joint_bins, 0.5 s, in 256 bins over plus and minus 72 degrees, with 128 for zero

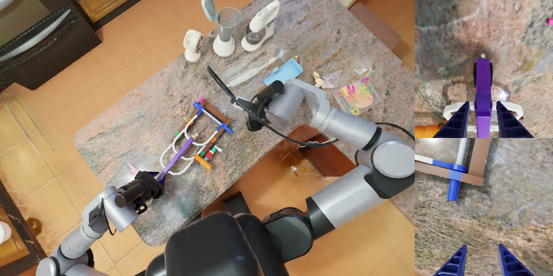R joints -90 -103 83 -115 -106 66 -98, 348 -332 131, 19 17 -97, 65 -76 0, 34. L joints -44 58 -32 -136 70 87 -101, 298 91 77, 15 -30 -94, 90 44 1, 31. Camera 223 -84 960, 15 -7 -99, -43 -90 0

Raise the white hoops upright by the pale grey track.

128 128 128 128 128 128 128 84 130 126 125 130 123 126 129 73
